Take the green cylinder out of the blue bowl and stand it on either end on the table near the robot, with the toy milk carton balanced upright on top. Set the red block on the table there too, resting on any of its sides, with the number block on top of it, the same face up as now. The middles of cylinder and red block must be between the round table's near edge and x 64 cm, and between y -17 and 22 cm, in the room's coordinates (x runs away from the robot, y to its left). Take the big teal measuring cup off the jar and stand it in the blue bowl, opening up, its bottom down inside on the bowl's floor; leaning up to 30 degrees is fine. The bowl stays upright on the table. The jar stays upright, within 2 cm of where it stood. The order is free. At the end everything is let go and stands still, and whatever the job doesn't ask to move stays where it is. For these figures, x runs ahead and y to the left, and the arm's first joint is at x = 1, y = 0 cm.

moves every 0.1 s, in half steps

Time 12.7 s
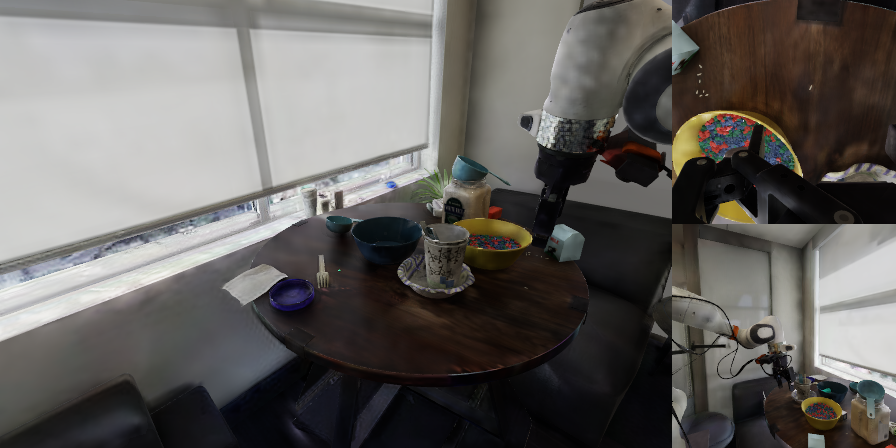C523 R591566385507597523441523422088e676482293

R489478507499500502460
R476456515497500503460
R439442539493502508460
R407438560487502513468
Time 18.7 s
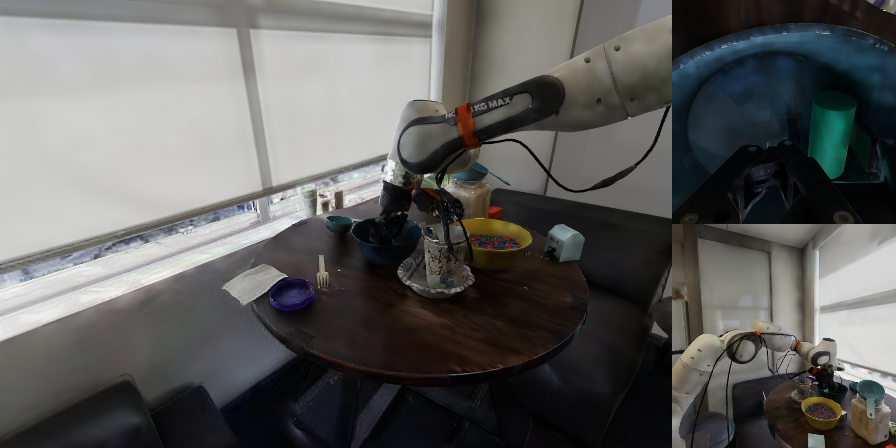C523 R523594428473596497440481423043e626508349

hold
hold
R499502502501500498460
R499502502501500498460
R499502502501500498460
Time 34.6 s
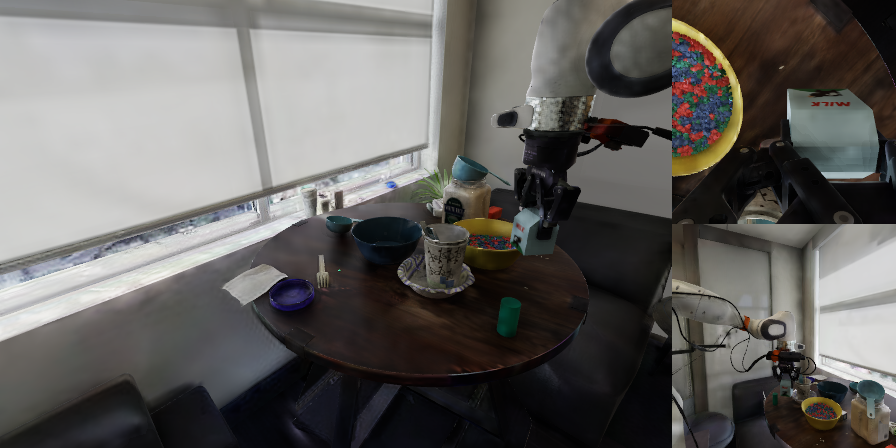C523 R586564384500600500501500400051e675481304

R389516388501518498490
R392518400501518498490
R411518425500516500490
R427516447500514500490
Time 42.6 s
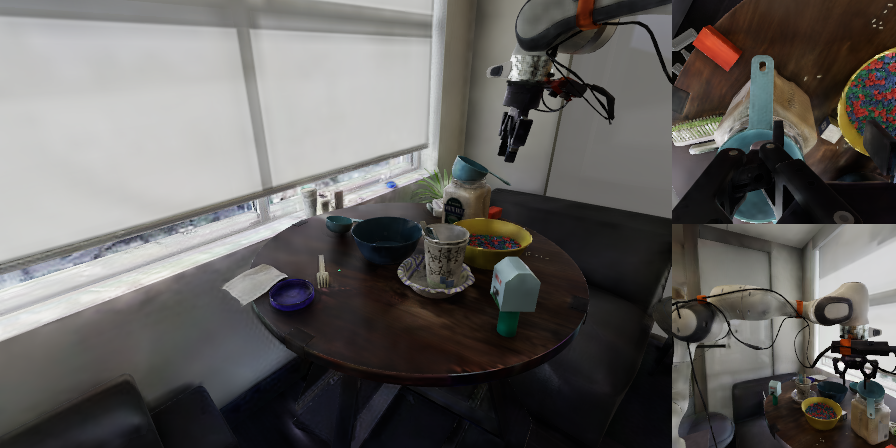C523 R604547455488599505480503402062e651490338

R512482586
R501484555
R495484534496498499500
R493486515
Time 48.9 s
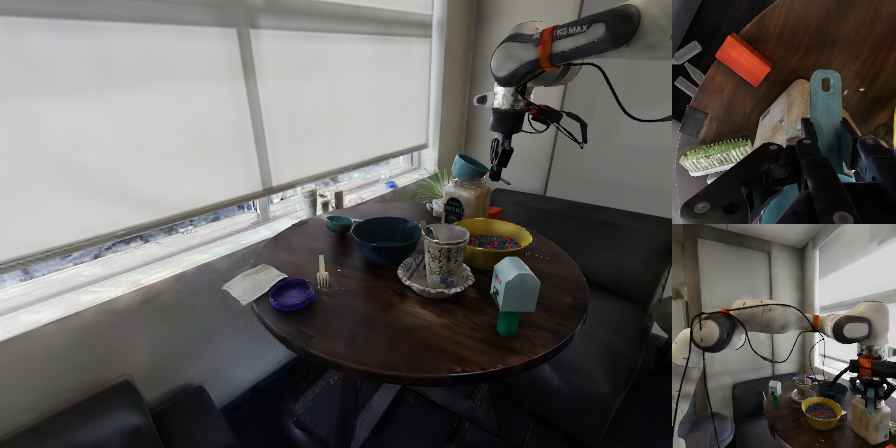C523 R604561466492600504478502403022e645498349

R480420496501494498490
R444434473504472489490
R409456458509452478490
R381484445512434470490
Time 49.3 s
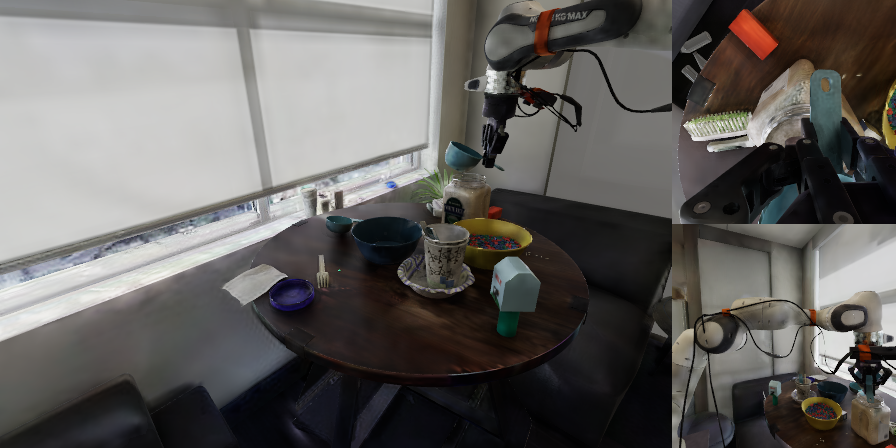C523 R597553465496600508491507401019e643499349

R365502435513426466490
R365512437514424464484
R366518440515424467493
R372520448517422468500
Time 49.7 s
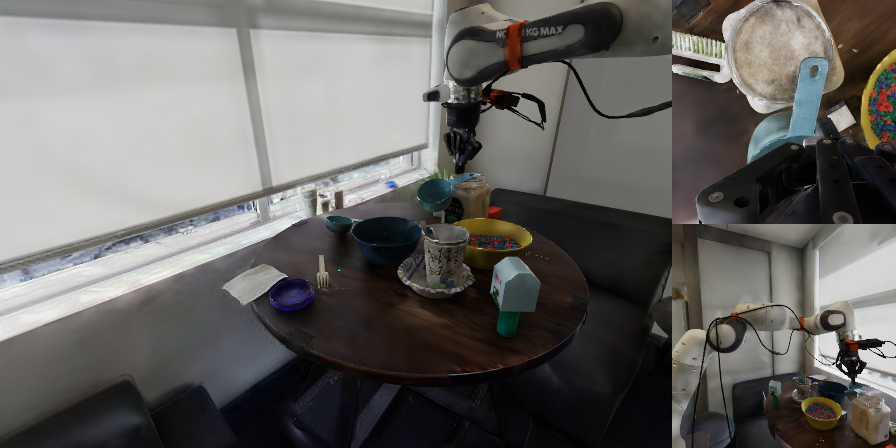C523 R575554456509598516530513405000e635500346

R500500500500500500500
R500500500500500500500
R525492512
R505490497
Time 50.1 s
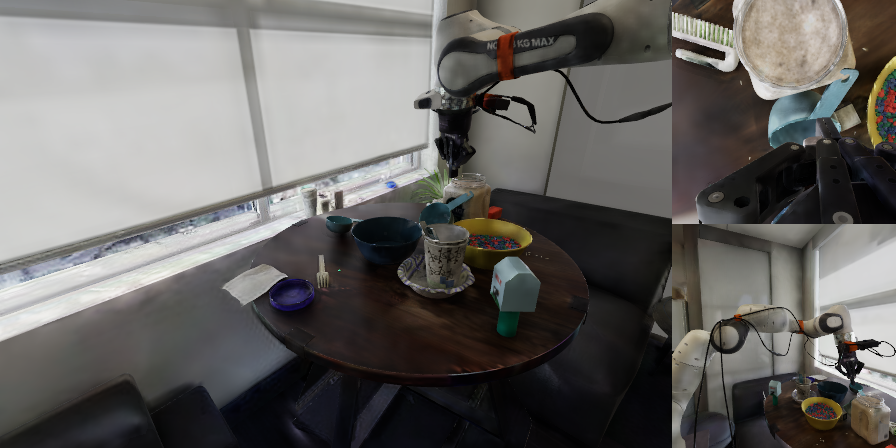C523 R574556457511598518532514406000e633501346

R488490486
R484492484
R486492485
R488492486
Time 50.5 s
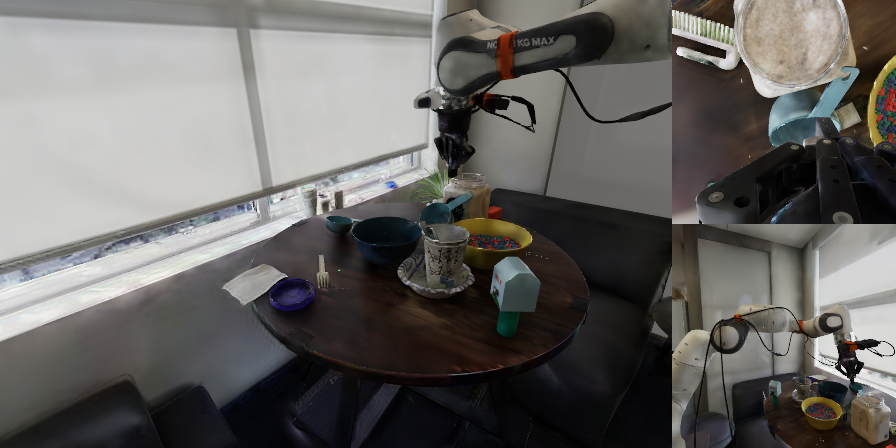C523 R573556457511598519533514407000e633501346

R492492487
R497494491
R502496492
R506496494
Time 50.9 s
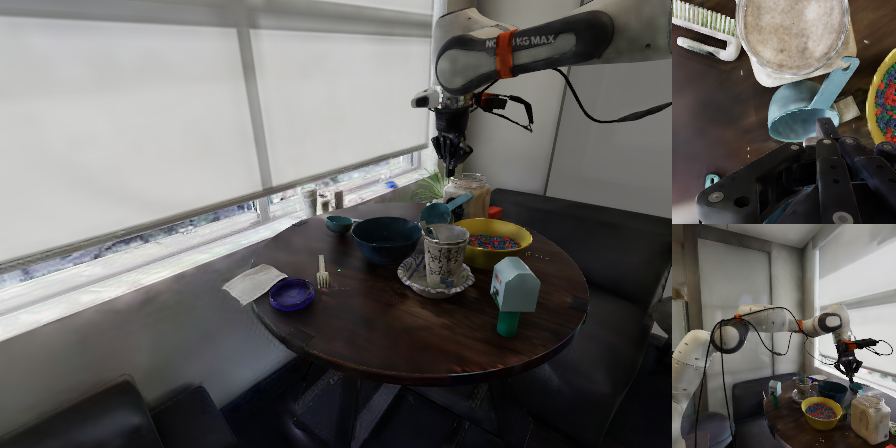C523 R572555456510598519535514407000e633501345

R508498494
R506498494
R504498493
R502500492
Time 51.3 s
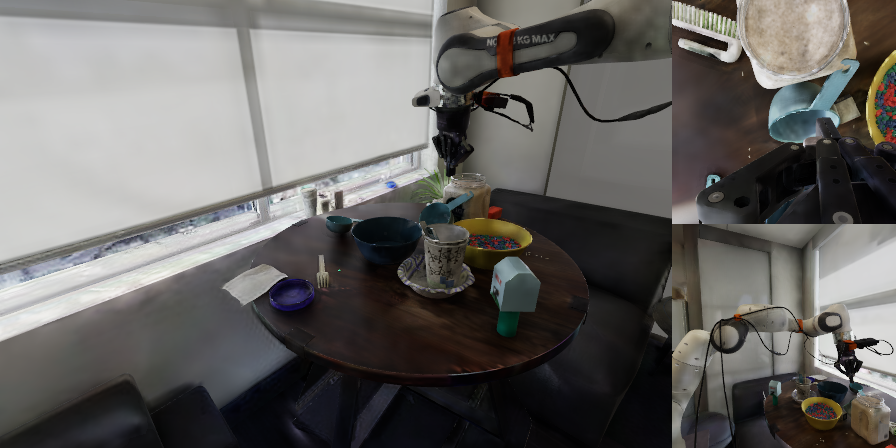C523 R572555456510598519535514407000e633500345

R502502492
R504502495
R504502495
R503502497
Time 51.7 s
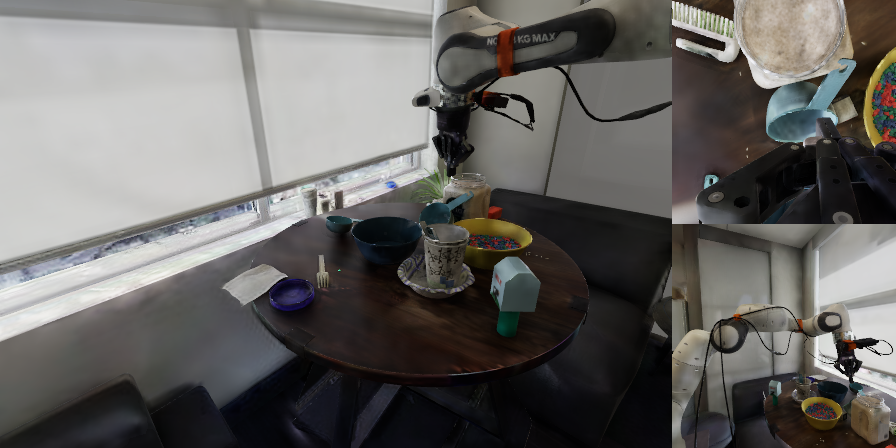C523 R572555455510598518535514407000e633500345

hold
hold
hold
hold
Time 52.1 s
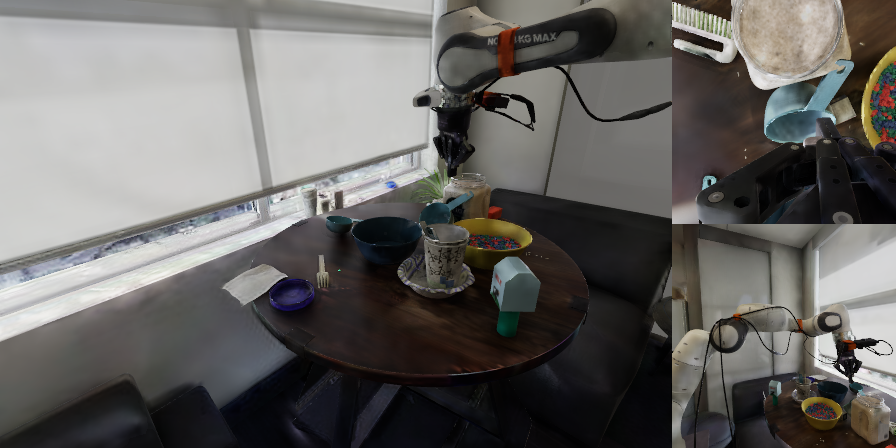C523 R572555455510598518535513407000e633500345

hold
hold
hold
R485510506509512499532
R474520510518522497532
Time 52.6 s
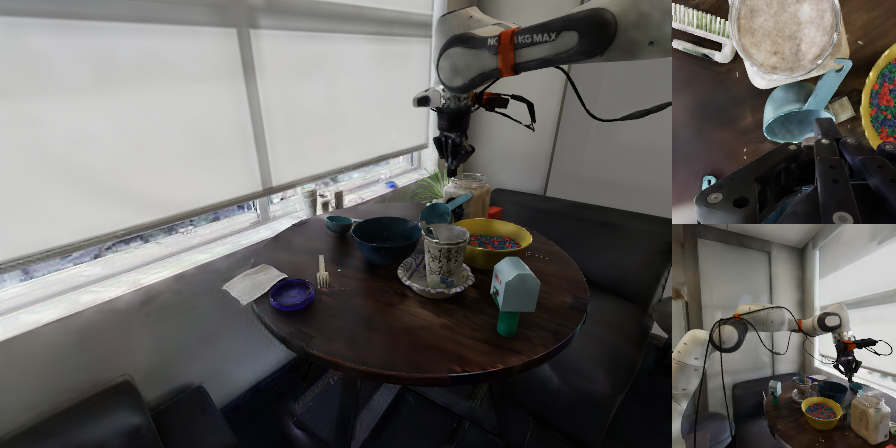C523 R572555455511598518532514406006e633500344

R454534519533538494529
R441544527543548491520
R436550530545550490512
R436550536545548491500
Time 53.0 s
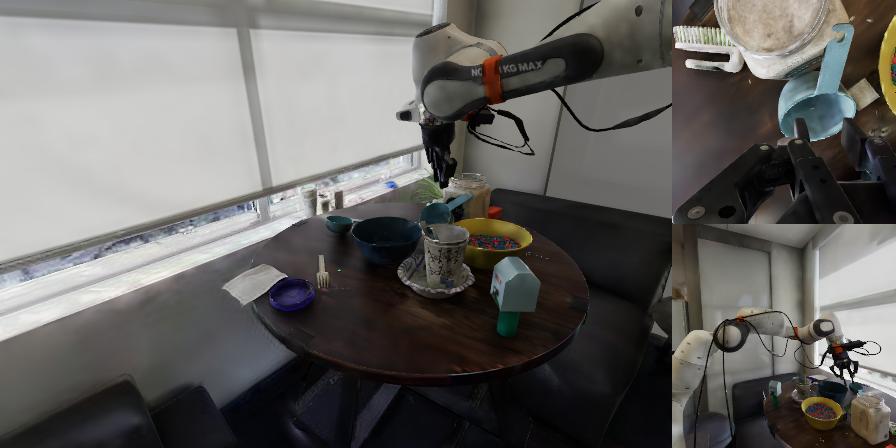C523 R565561454520593531512528405031e628501342

R450540538538538493500
R461528542533530496500
R472512541526520498500
R478502541521516499500
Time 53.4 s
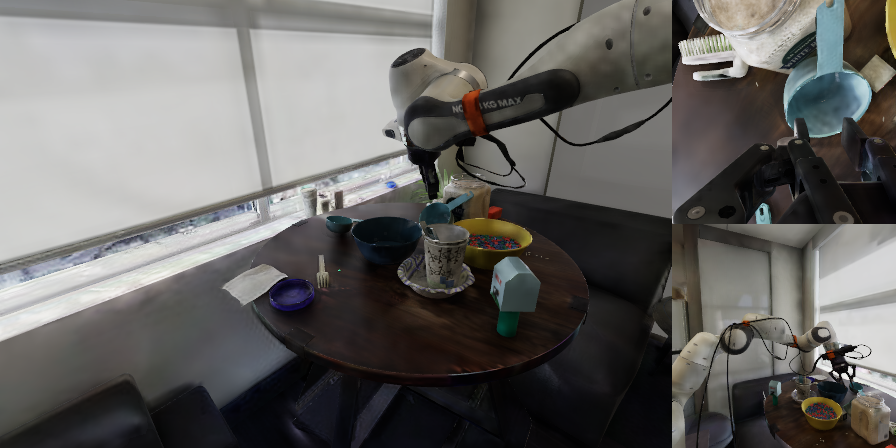C523 R560566455527589537500539408031e622505341

R482496536517510499500
R483494532513506498500
R484494530511504497500
R484496529511502497500
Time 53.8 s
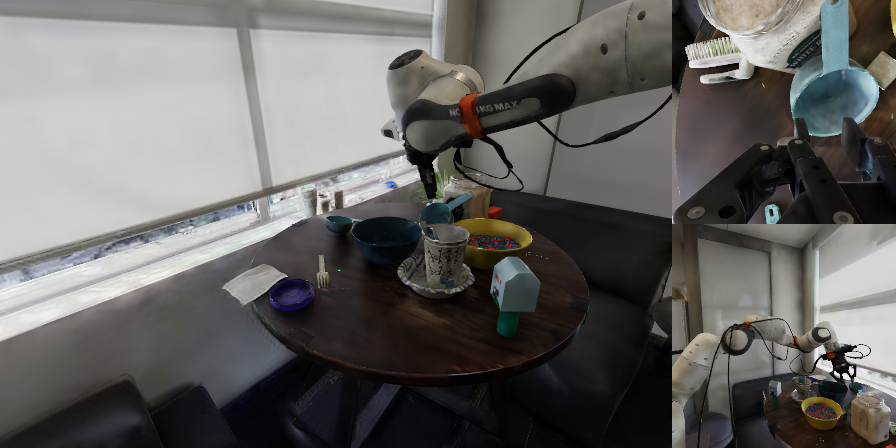C523 R560566457528588539497541409031e621506341

R486496525509502497500
R487498521509502499500
R489498515
R492496510
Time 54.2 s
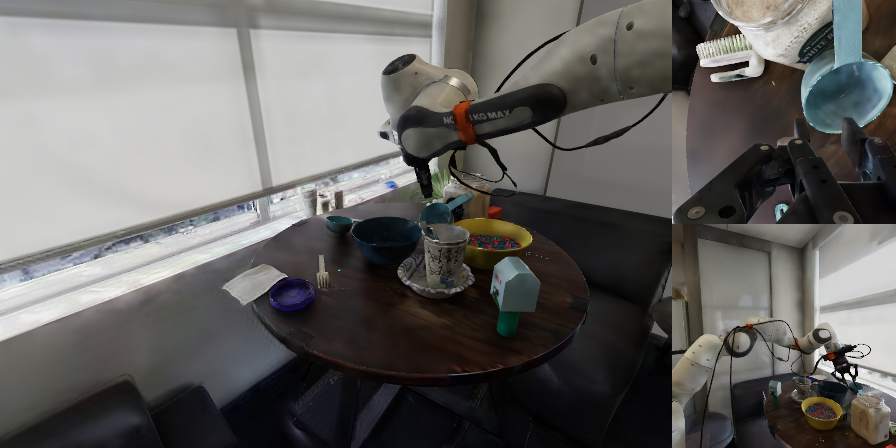C523 R558566459530586542497545411031e619508343

R496496505
R499496502
hold
hold
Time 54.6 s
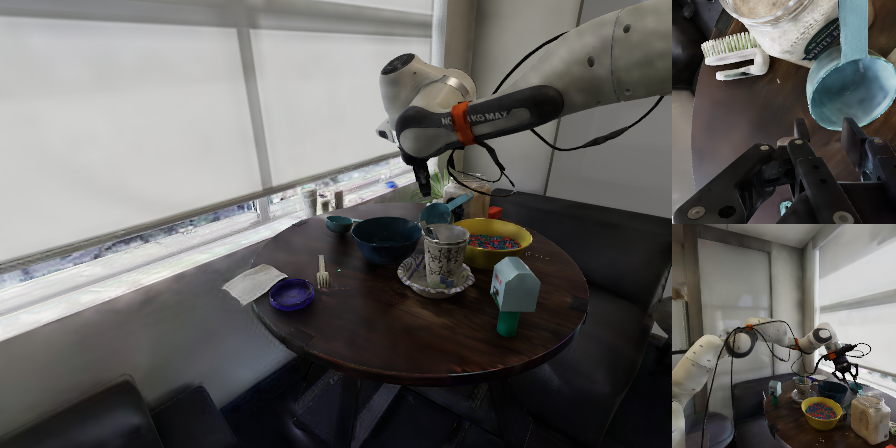C523 R558566460530585543497546411031e619509343

R503500497
R503502497
R503502497
R503502497
R503502497
R503502497
R503502497
R513522506502500501500
R524544518506502500500
R531562527
R536572533
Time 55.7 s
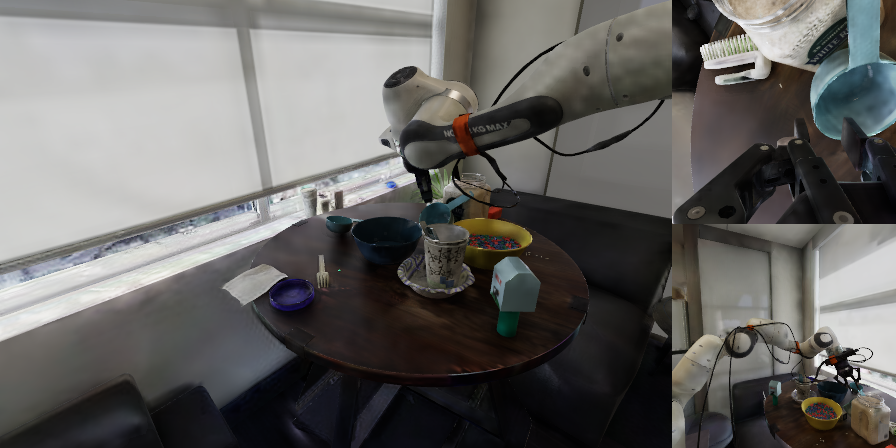C523 R560572463530584545496548412031e619509343

R531564529
R525552527
R514536521
R507526517
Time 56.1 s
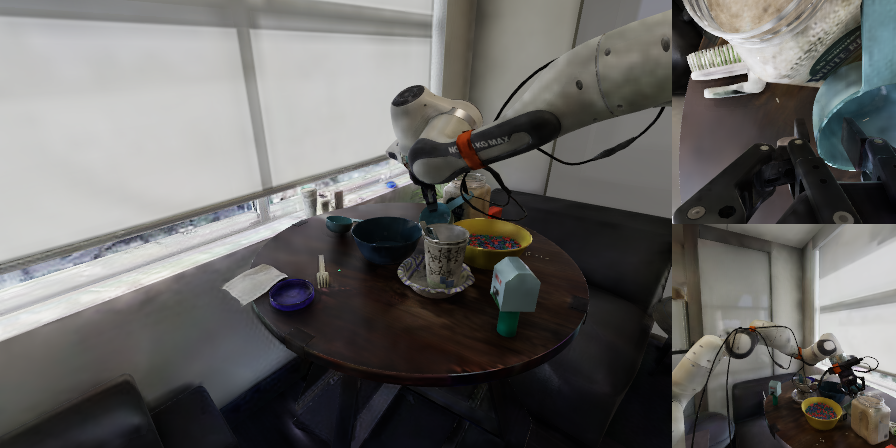C523 R564579466530584544496548412031e620510345

R501514511
R498508508
R496504507
R498504508
R498504508
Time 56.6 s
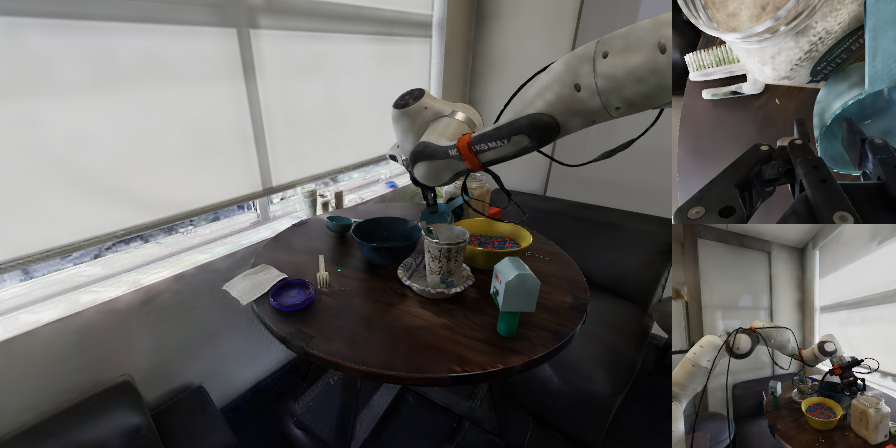C523 R565581467530584545496548412031e620510345

R498504506
R498502506
R498500506
R499498504
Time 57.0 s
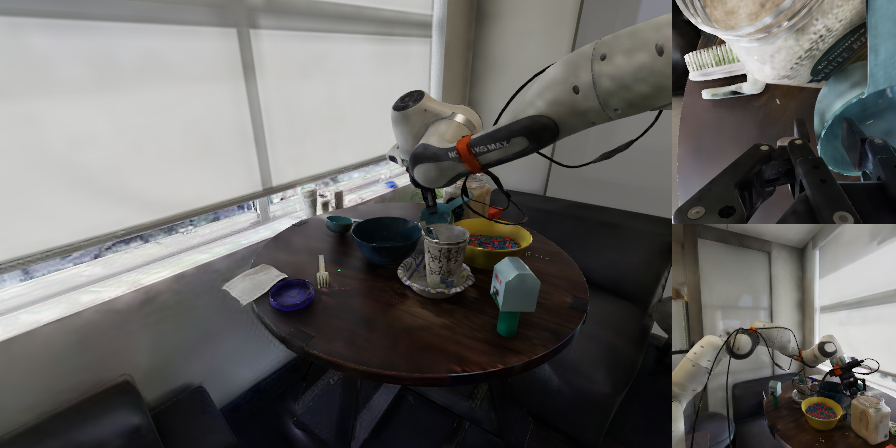C523 R564581468530584545496548412031e620510345

R497498503
R497498503
R497498501
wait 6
R500500500500500500468
R500500500500500500468
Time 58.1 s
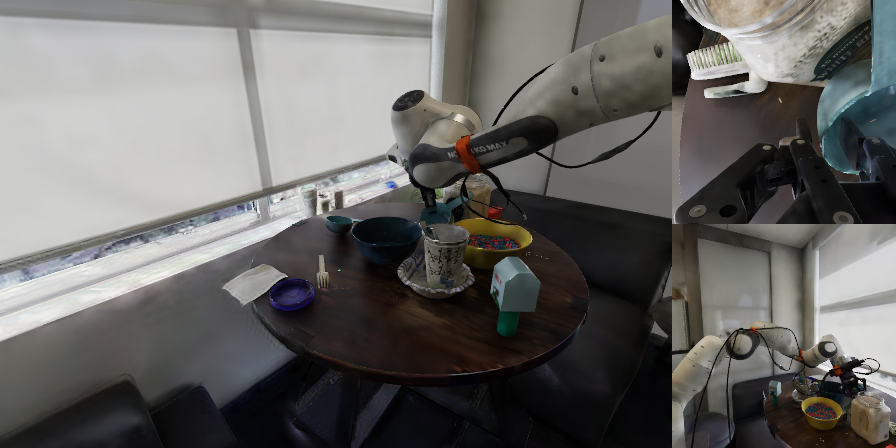C523 R564581468530584545496548413024e620510346

R501500498500500500470
R501500498500500500480
R501500498500500500489
R501502498497500501495
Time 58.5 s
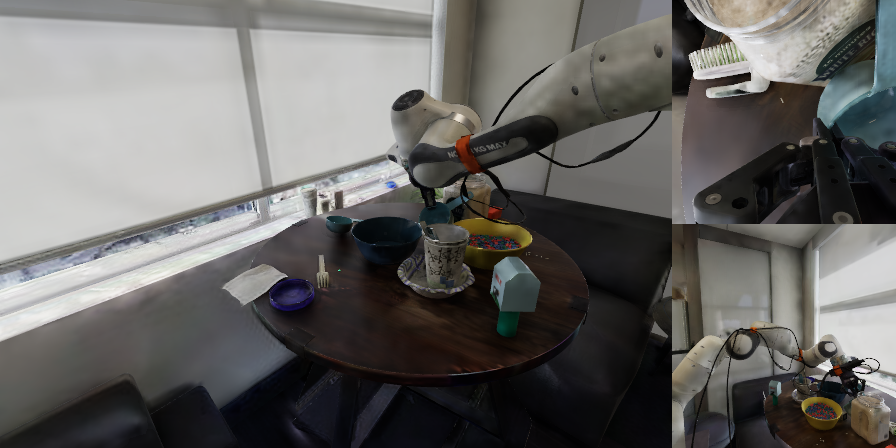C523 R564581468530584546496549413004e620511346

R501502498497500501495
R501502498497500501495
R499502496
R499502496
R499502496
R499502496
R499502496
R499502496
R499502496
R496484492
R491464489
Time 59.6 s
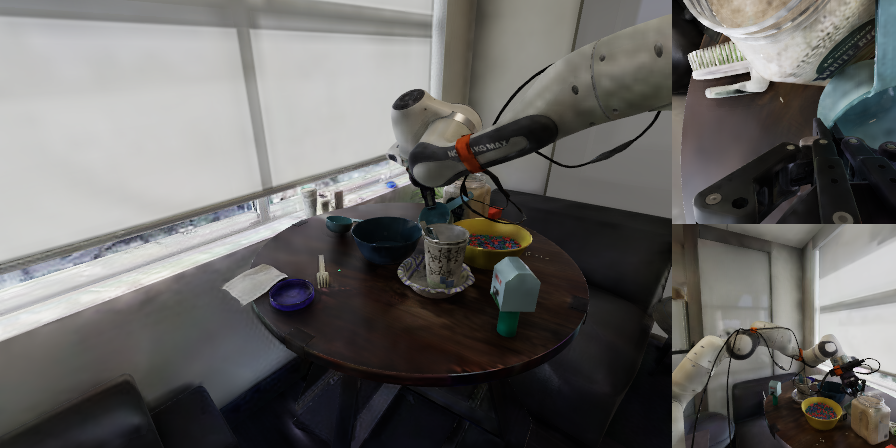C523 R564581468529584545495548413004e620511346

R487440487
R487418487
R480392479496508507496
R472374470493518516496
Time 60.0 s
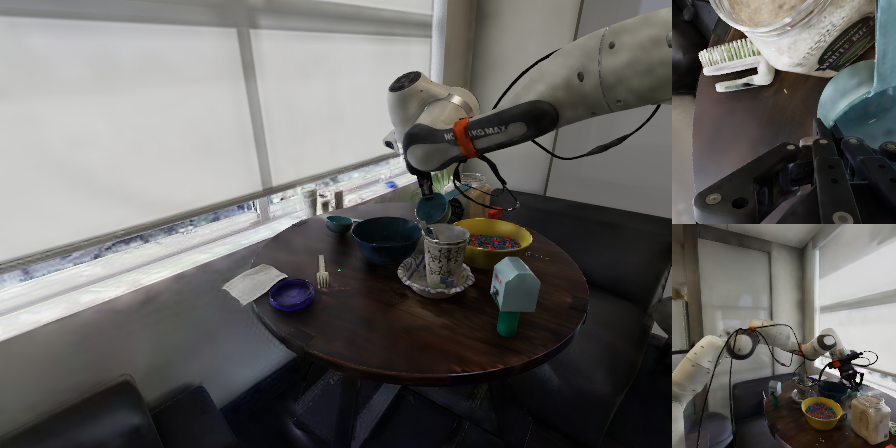C523 R561571466529586543492547412004e620510346

R455394456486532531496
R443424448483542541496
R433468447481550544496
R430500450481552546496
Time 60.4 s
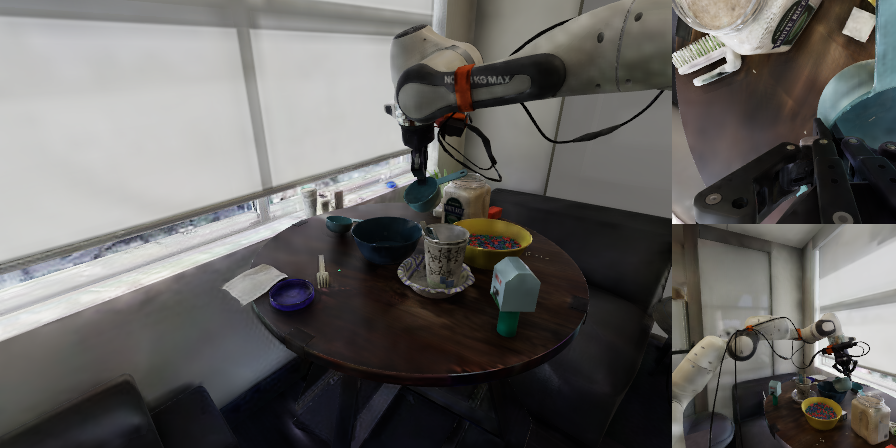C523 R553559456515595528465532412004e621511347

R427522453481554546496
R428530451479556546496
R433526453480554542496
R437522454483550541496
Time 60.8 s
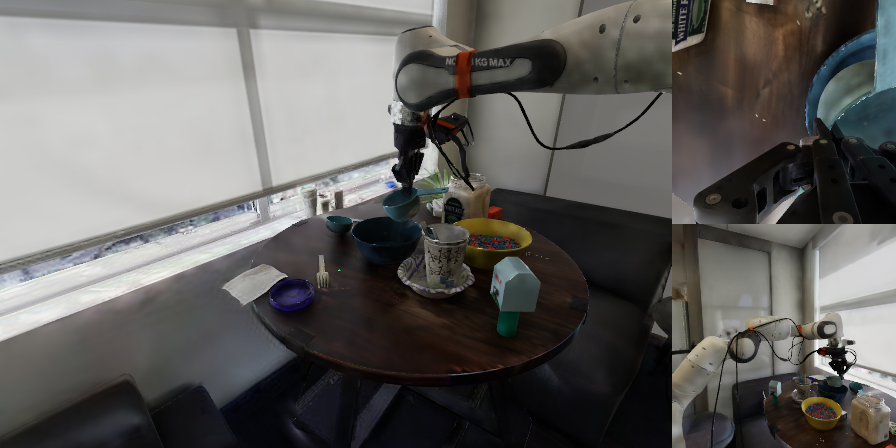C523 R543563448500599515441512420004e621512349

R453518464487540534496
R469514467491532527496
R488506473494524517496
R497500476496518511496
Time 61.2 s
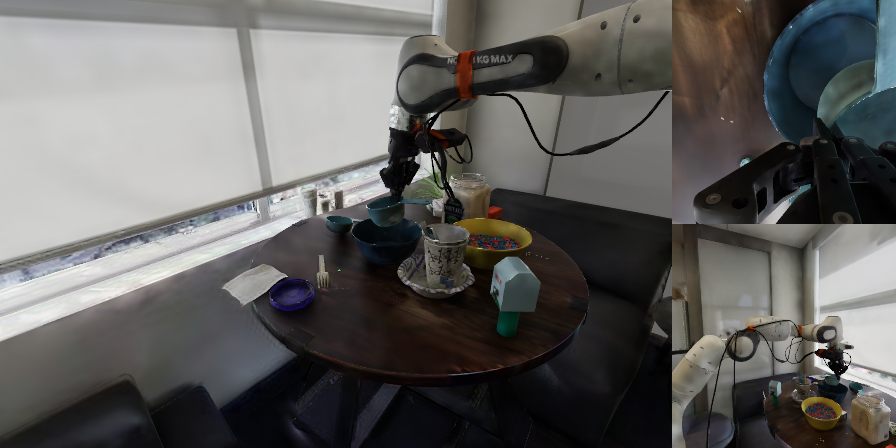C523 R534566444486599509427496432004e622510348

R504496482499512508496
R506496487501508504496
R509496492501506503496
R508498494
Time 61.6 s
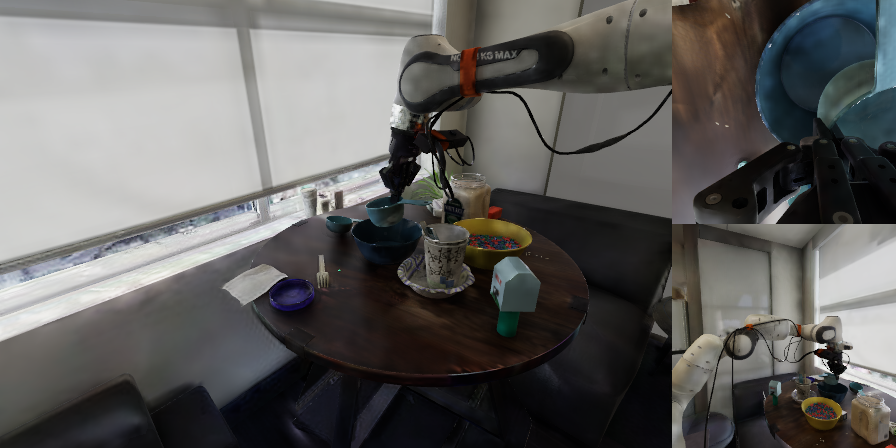C523 R534566443485598508425494434004e624508346

R508498496
R508498496
R508498494
R506500494
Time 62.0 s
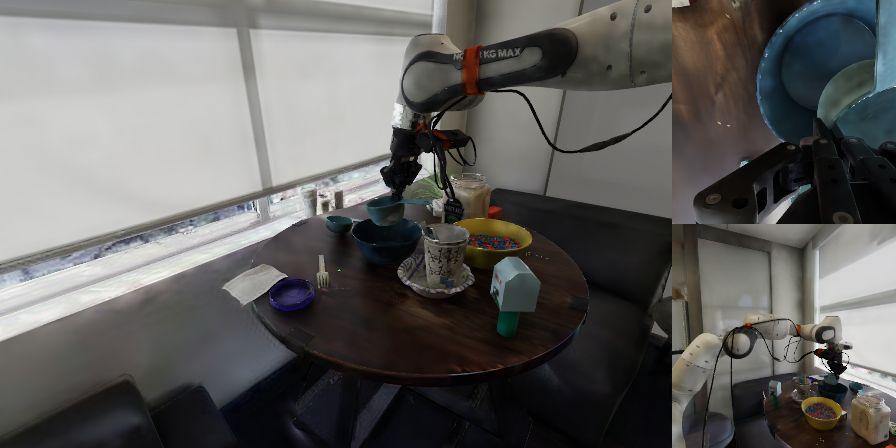C523 R535566442484598509424493435004e624507346

R504502495
R503502499
hold
R503502505
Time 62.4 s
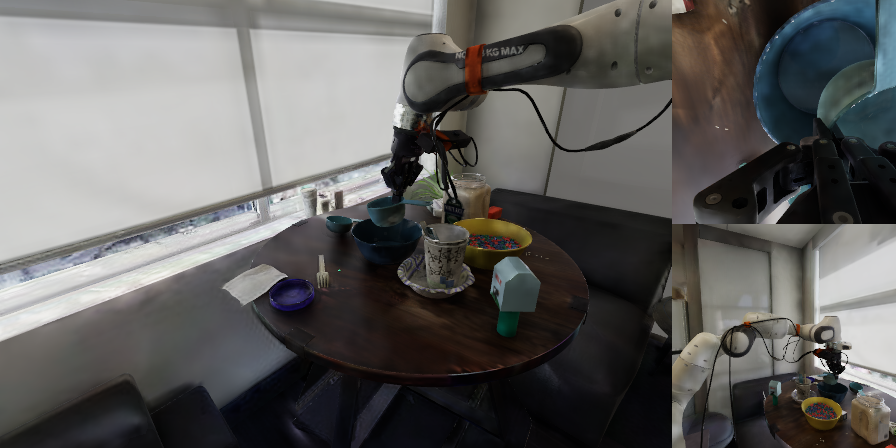C523 R535566441483598509424493435004e625506345

R502500507
R502500507
R503500505
R501500504
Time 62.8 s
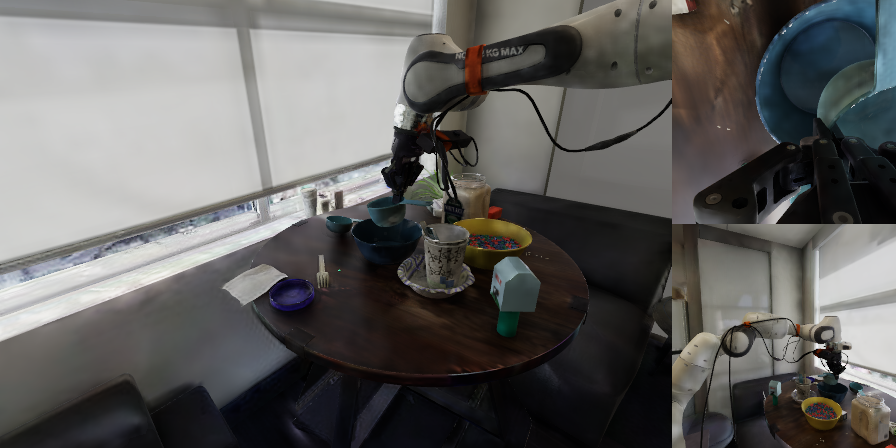C523 R535566442484598509424493435004e625506345

hold
hold
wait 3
R489522507
R482542511499500502496
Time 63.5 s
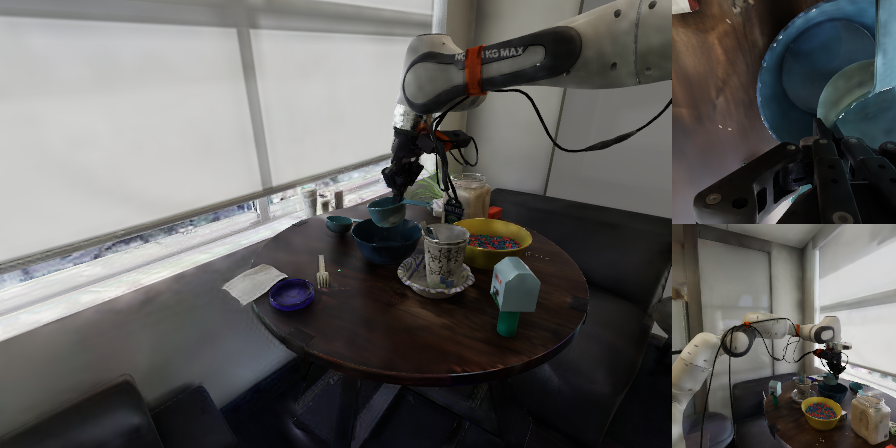C523 R535566442484598509424494435004e624506345

R477566513499500504496
R475582513
R479584508
R483580501494500504496
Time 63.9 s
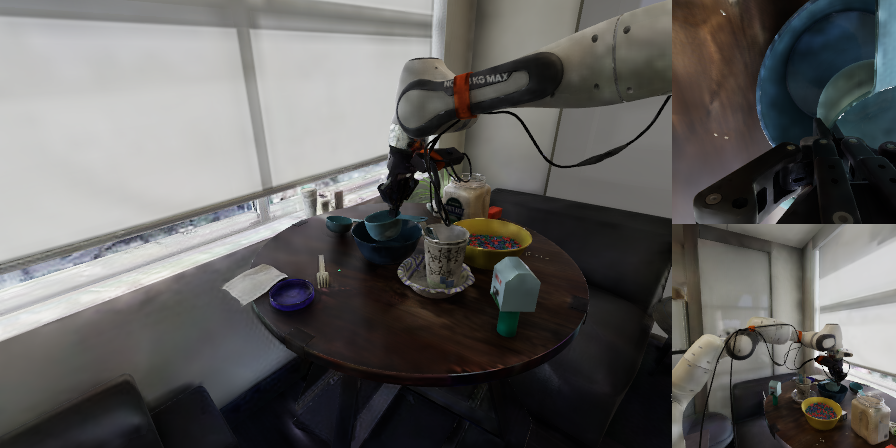C523 R533577445485598511424495436004e622509346

R487562496494500504496
R490546492496500507496
R490532491496500507496
R491524489496500507496
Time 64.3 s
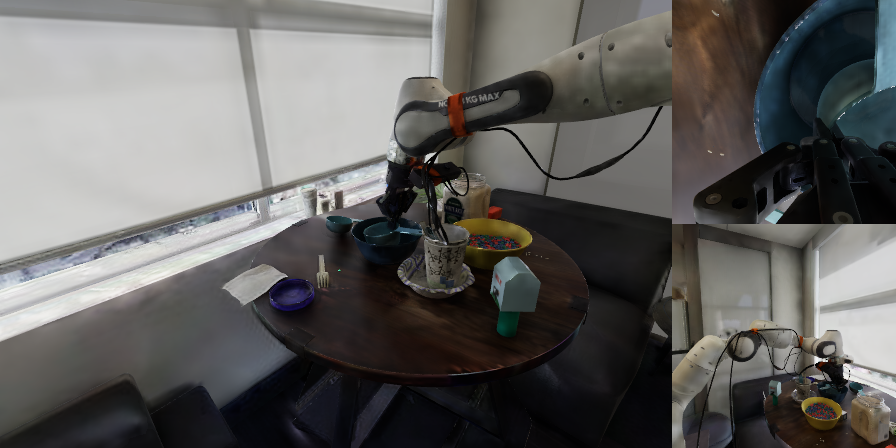C523 R533584445485598511423495436004e621510347

R491514489494498506496
R492510487494498504496
R492510487494498504496
R494510487494498504496
R494510487494498504496
R494510487494498504496
R493510489494498504496
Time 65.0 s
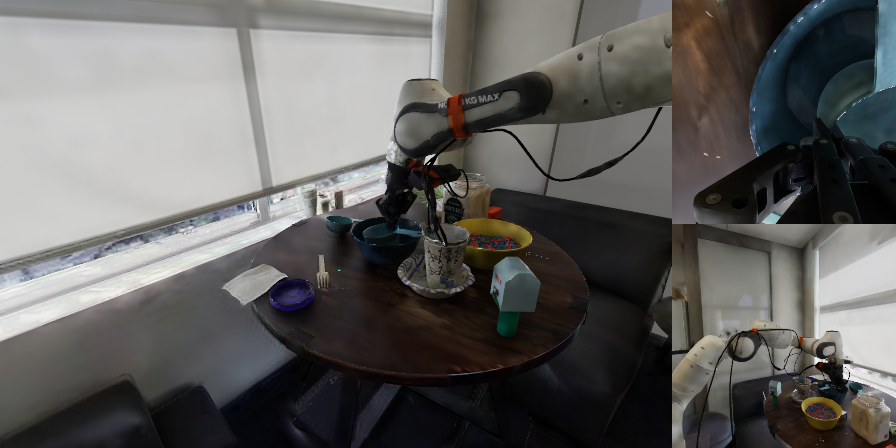C523 R532585445484598510423494436004e621510347

R496508492
R499508496
R501506496
R501506496
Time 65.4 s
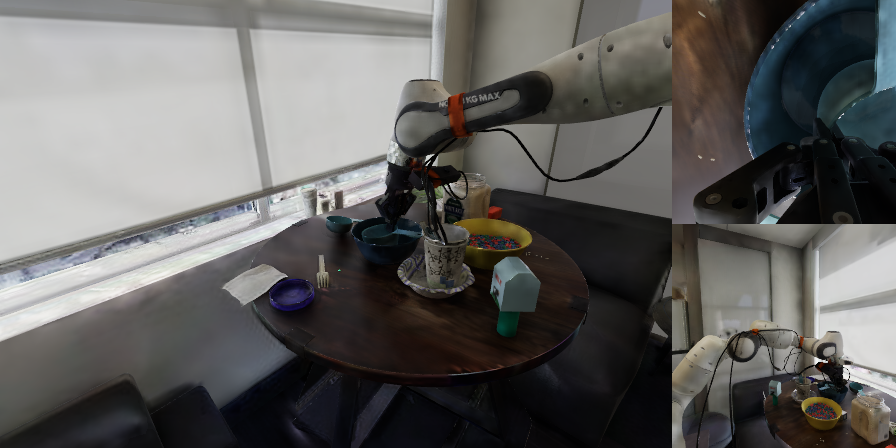C523 R531585444482598509423492436004e622510348

R501506496
R501506496
R501506496
R501504496
R501504496
R501504496
R501504496
R501504496
R501504496500500500522
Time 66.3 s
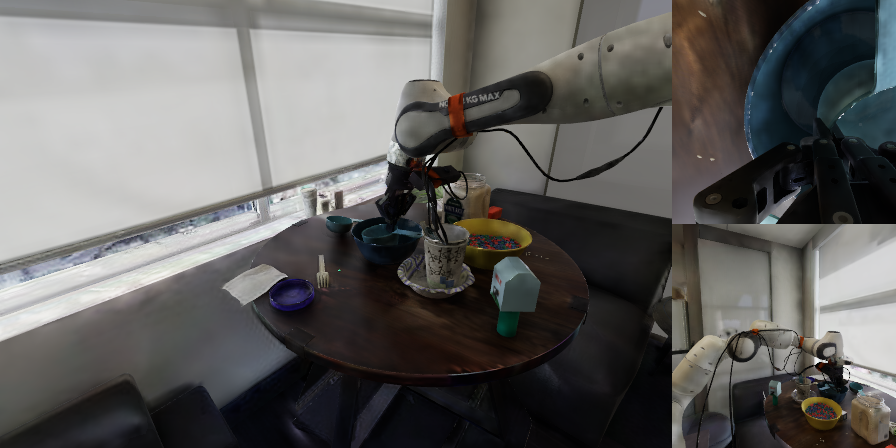C523 R531586444482598509424492436004e622510348

R501506496500500500522
R501504496500500500521
R500490506502500501512
R500478513
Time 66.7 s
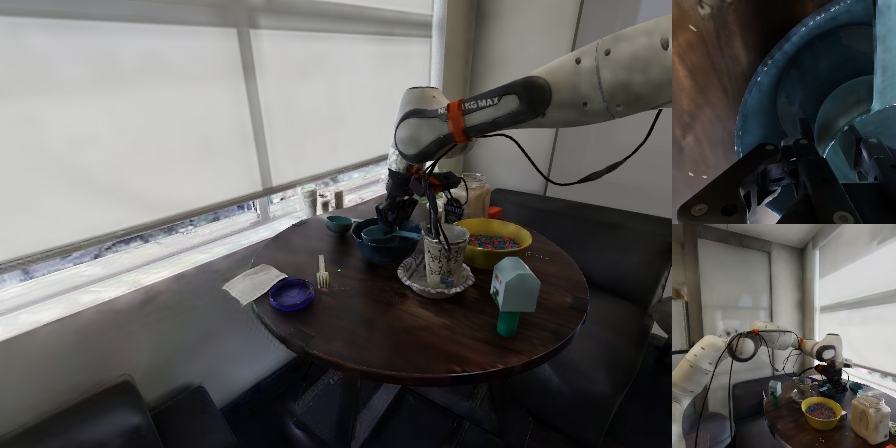C523 R532589442483598507424491435026e622510348

R500476513
R500480513
R501486511
R502496507
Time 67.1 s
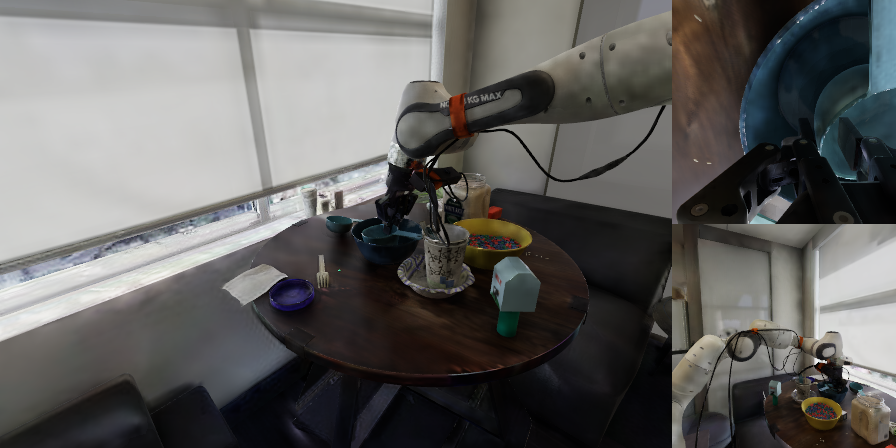C523 R531586443482598508424491435026e622510347

R503502505
R502504501
R500504500
R500504500
R500504500
R500504500
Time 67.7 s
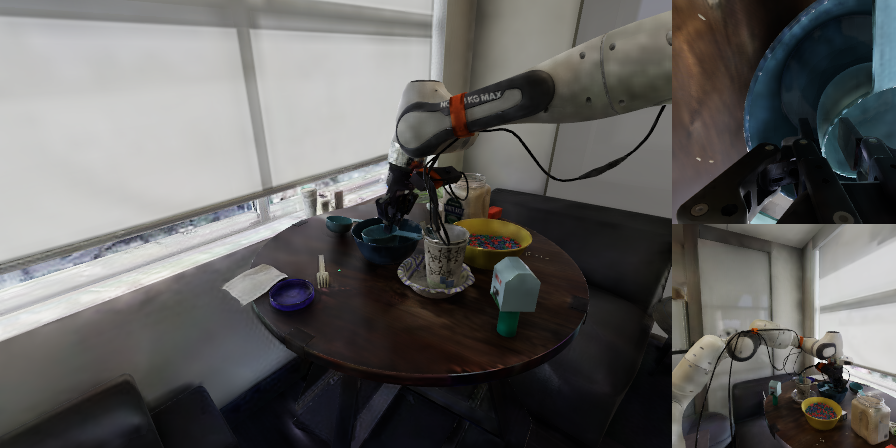C523 R532586444482598508424491435026e622510347

R500504500
hold
hold
hold
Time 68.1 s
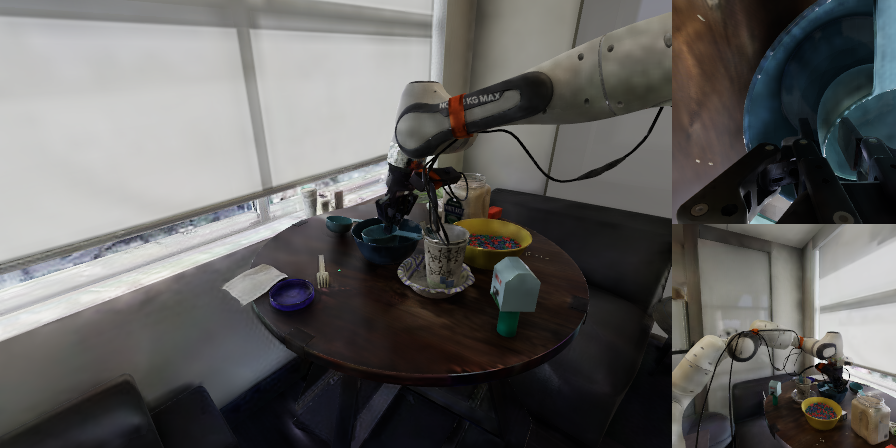C523 R532586444482598508424492435026e622510348

hold
hold
hold
R505474497500502500529
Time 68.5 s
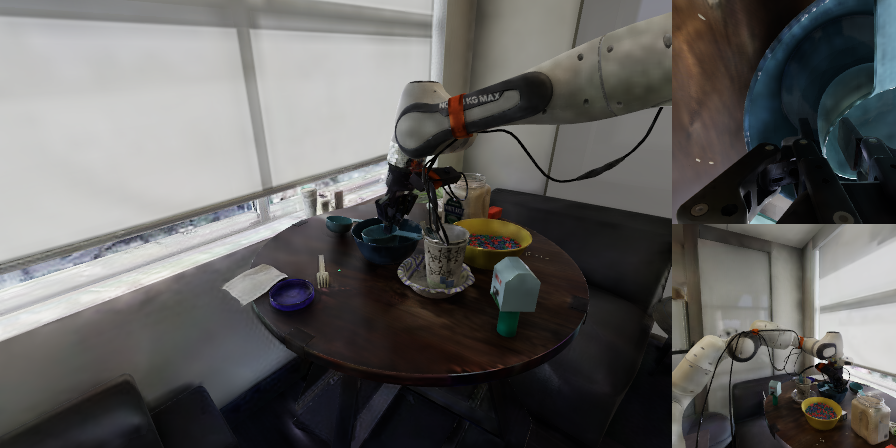C523 R532586444482598508424492435027e622510348

R508450494500502500529
R523412501501494498527
R538382506501486498518
R574376524502466494509
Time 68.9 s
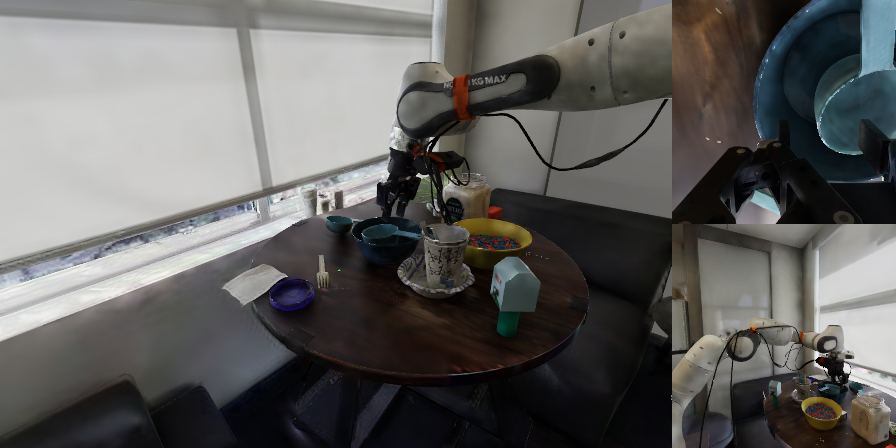C523 R534575445483598507427492432055e623509348

R604382542504450493500
R629408557502438492500
R636430561502432492500
R635450563502428492500
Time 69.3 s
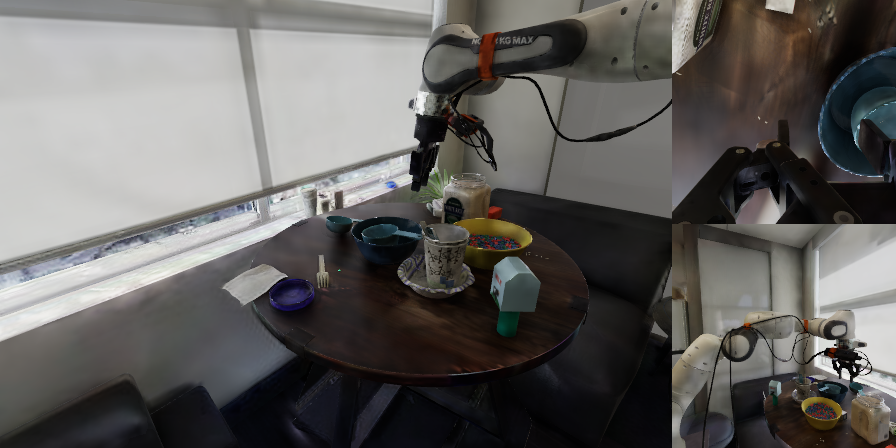C523 R554560453486599504451496413055e630508352

R629462561503424490500
R625470562503424490500
R622476565505424491500
R620486571504424493500
